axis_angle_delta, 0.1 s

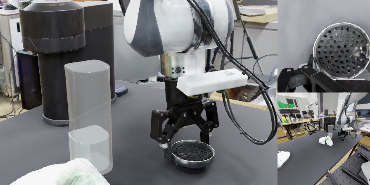R 413 -234 19, -16 8 -98, 43 90 0, 84. Camera 111 330 381, 57 -75 -34, -80 -60 0

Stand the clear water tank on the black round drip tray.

position: 1.4 -0.5 2.9; rotation: 0.05 1.00 -0.04 0.3; gripper: 8.4
